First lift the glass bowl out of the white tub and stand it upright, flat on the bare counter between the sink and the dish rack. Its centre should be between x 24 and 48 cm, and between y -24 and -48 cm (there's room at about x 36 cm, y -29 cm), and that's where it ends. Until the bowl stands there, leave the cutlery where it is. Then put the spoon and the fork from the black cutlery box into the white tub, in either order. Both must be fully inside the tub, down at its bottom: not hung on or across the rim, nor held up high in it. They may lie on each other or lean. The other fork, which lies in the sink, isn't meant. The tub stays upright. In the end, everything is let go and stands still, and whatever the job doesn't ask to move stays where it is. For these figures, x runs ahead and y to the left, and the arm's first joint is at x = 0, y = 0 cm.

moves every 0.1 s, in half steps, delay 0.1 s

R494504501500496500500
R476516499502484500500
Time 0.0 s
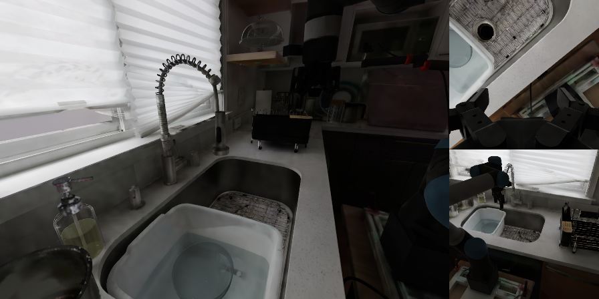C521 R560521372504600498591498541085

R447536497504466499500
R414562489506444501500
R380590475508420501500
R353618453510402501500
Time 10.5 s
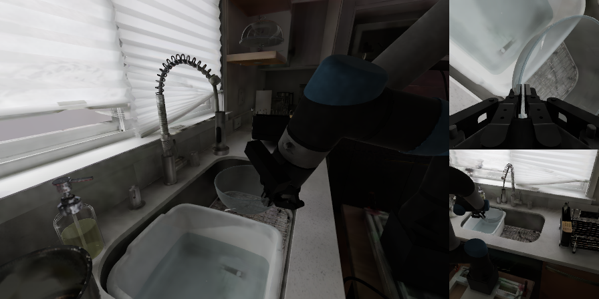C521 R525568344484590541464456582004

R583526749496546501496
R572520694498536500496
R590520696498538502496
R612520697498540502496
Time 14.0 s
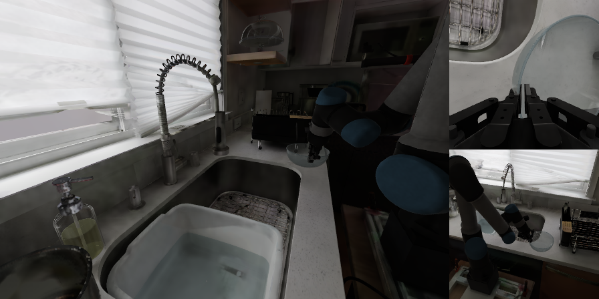C521 R590580423511590543524456586004

R498504498500500502536
R498502498500500500536
R498500498500500500536
R500500498500500500536
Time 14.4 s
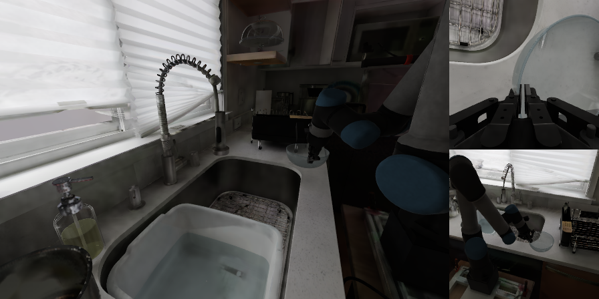C521 R590581423511590543524455586022

R500500498500500500525
R500500498500500500511
R497470490
R493438481
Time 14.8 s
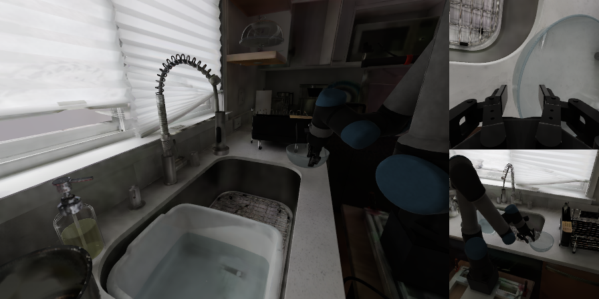C521 R590581422511590543524456586040

R492408473
R492388469
R493408477
R496434484
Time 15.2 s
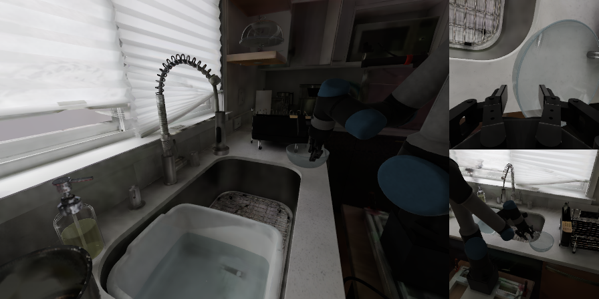C521 R589569419511590543524456587040

R497460492
R498478496
R498486500
R498492502
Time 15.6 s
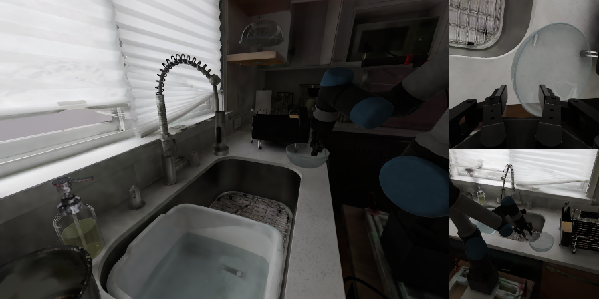C521 R588566418511590543524456586040

R500494502
R500496502
hold
hold
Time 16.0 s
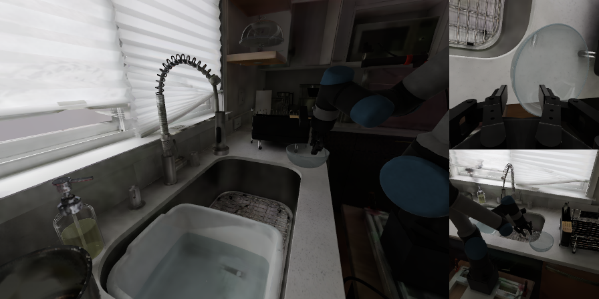C521 R588565418511590543524455586040

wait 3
R501500504500498500500
R498496512499494496500
R494488529503488492500
R490476548504478483500
R482466567507470477500
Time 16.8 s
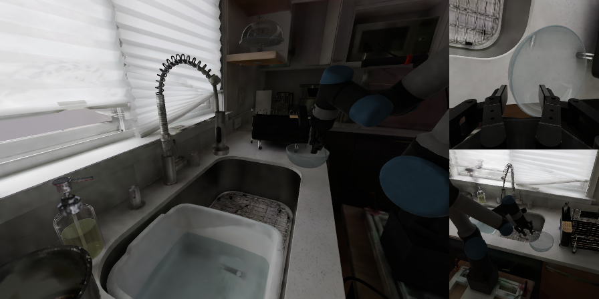C521 R588564421512589545518454587040

R477454586510462468500
R469446605511454462500
R459440620512448456500
R450434631514444450500
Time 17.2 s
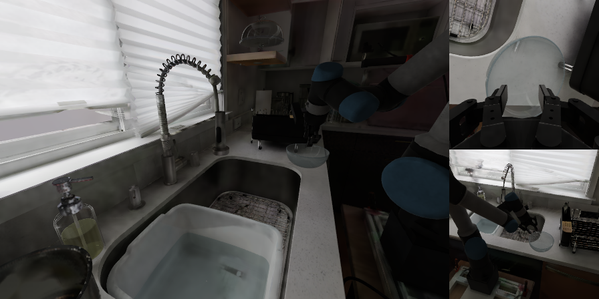C521 R585558431516585550499450586040

R442432641513440444500
R432430648514438440500
R425432651514436434500
R415434650513436430500
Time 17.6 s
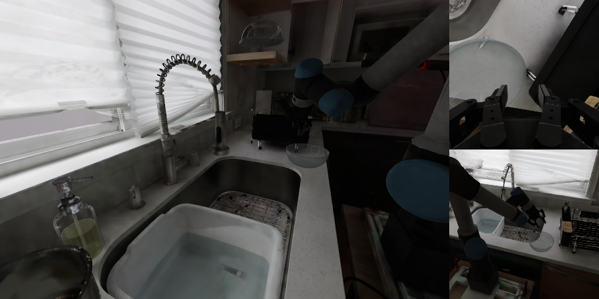C521 R577549450522576561461450577040

R408436647513438428500
R401442642512440424500
R396448634510442424500
R391454625508446422500
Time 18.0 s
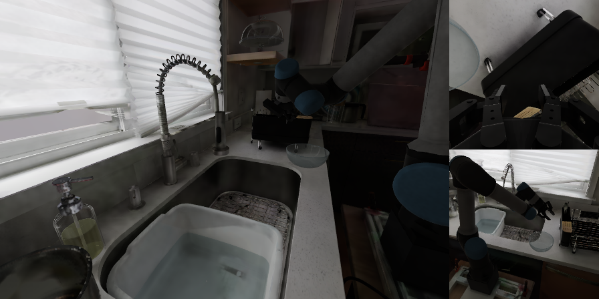C521 R566541468527565571430463561040

R390462615508450424500
R390468603507456427500
R393476591507460429500
R397482578505464433500
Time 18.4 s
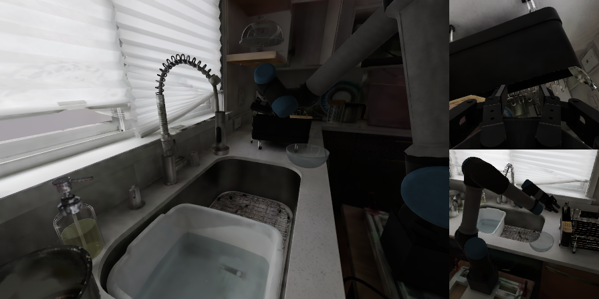C521 R555537480530555578413483546040

R404488565504470437500
R412492554503474443500
R421496543502478449500
R434500533501484458500
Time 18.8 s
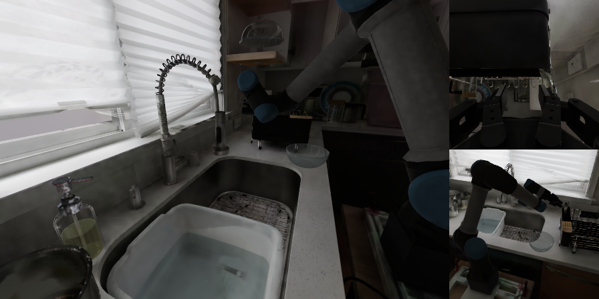C521 R544535488533545583406506534040

R445502523502488466500
R460504515501492476500
R473504508500494484500
R484504504499496490500
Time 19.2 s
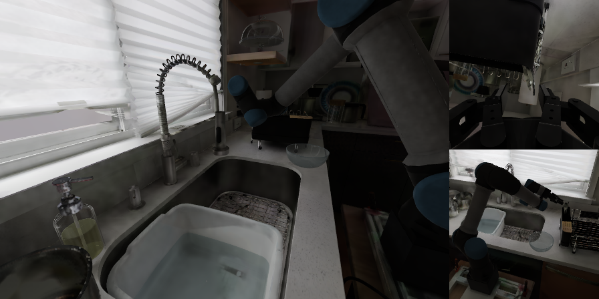C521 R538535491535540585407519530040

R490504501
R494504501
R496504499
R496504499
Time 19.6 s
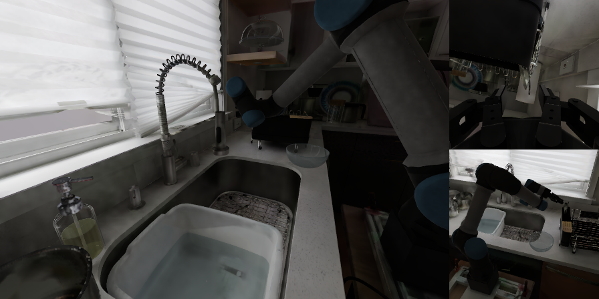C521 R537535491535540585407521529040

hold
hold
hold
hold
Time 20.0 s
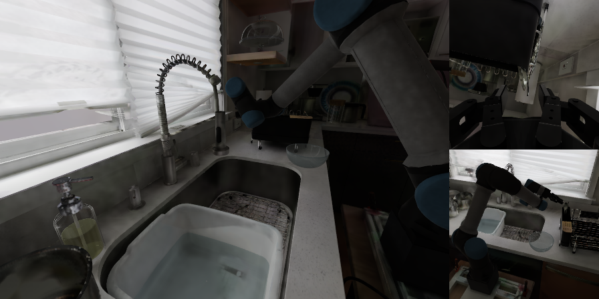C521 R537536491535540585407521529040

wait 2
R506502511
R509508521
R512512531
R515514538
R518516544
R518516546
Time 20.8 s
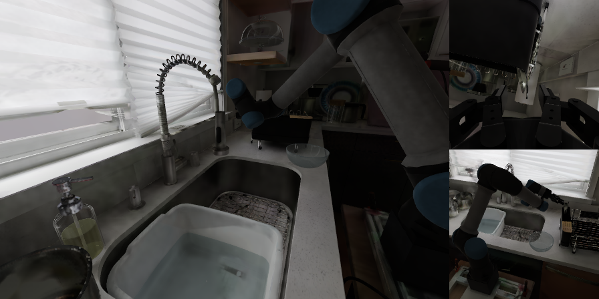C521 R538538495535540585407521529040

R520518546
R520518546
R520518542
R519516540
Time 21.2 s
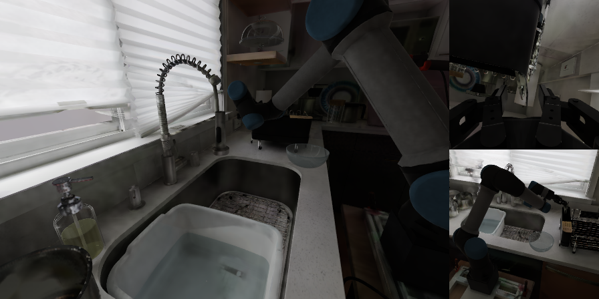C521 R540540500535540585407521529040

R516512530502500500460
R511508521502500500460
R508504513500500500460
R507502507
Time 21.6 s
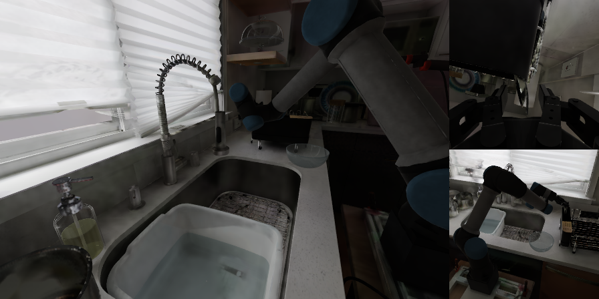C521 R541541502535540585407521529020

R505500505500500500473
R505500505500500500487
R504498503500502500490
R504498503500502500490
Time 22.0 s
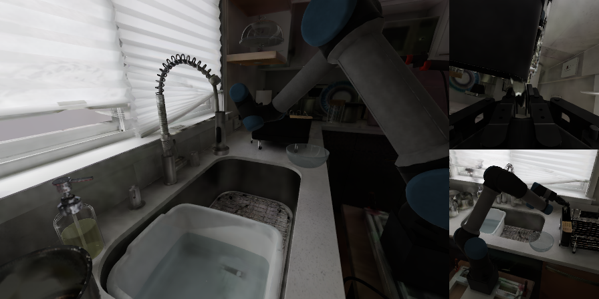C521 R541541503535540585407521529010

R500490502500500500490
R498480502
R492456501
R486434502
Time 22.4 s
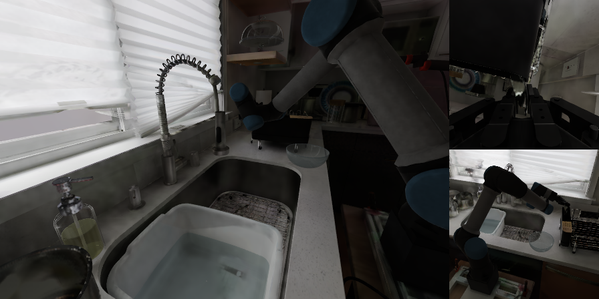C521 R541540503535540585407522529010

R484402502
R482376502
R482354500
R482340500
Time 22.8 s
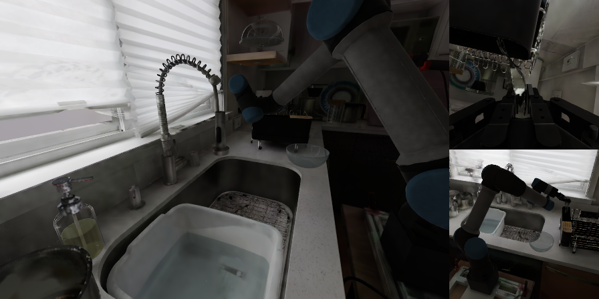C521 R540529504536540584407522529009

R490334487
R499332476
R516338452
R530346434
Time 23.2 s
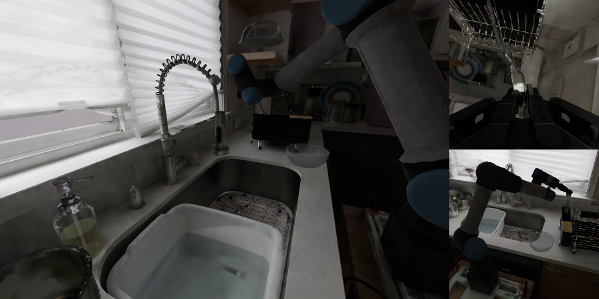C521 R540510503536540584407522529009

R527384440
R520422453
R512456468
R503476479
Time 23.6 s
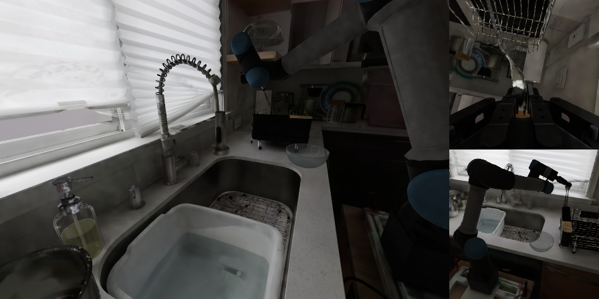C521 R543497497535540585407521529009

R500490488
R497498494
R496504501
R496508502
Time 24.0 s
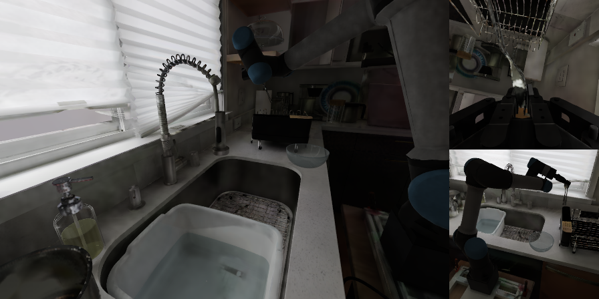C521 R544495495535540585407521529009

R497508504
R499508504
R499508504
R499506504
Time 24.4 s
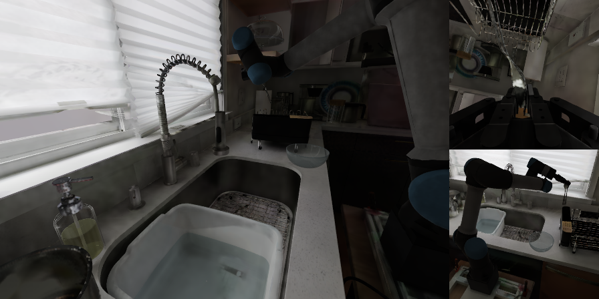C521 R543496495535540585407521529009

R501502504
hold
hold
hold
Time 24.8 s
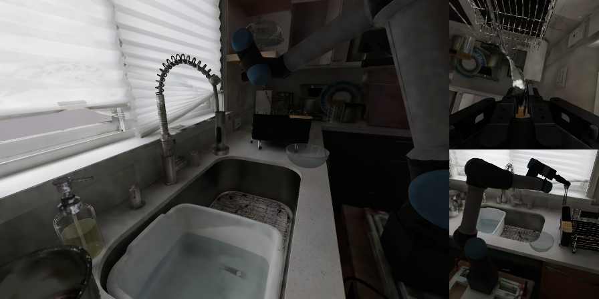C521 R543496496535540585407521529009

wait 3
R497500494500500502491
R487506477499498508491
R474516453496496515491
R455530419493492525491
R440546381488490534491
R429562344483490542491
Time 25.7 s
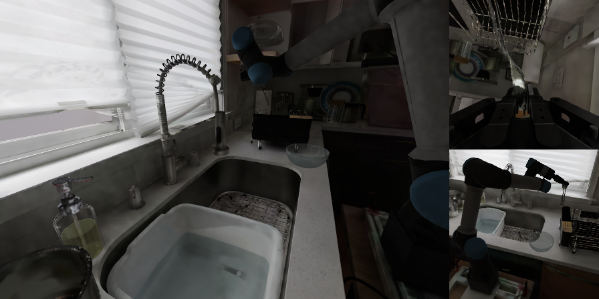C521 R540498490531543585405515527009

R424578306478490551491
R426594272473492556491
R446578313478494545491
R453588290472496548491
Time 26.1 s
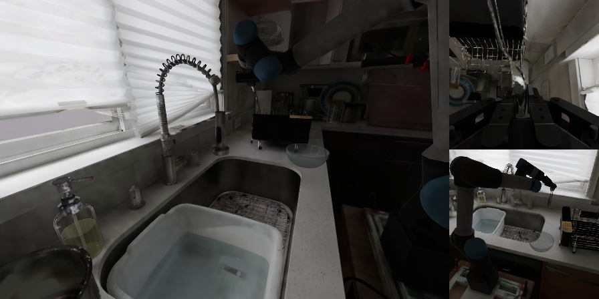C521 R530508465515557581403495522009

R466600268466500549491
R475584310473500538491
R486598280465504541491
R500612254459508542491
